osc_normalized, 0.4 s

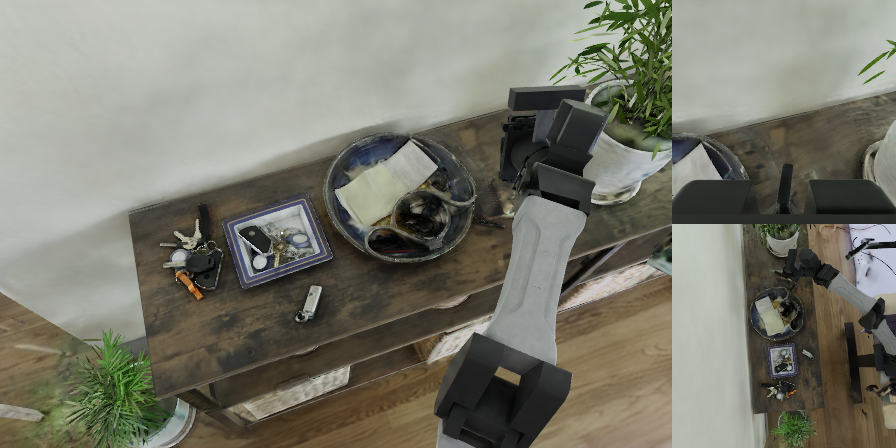R 518 -423 135, 81 -29 -51, -31 -95 4, 7. Camera 152 3 757, 47 -16 -87, -32 -95 0

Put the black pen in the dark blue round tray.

[0.176, 0.267, -0.033, 0.032, 0.005, 0.054, 1.00]
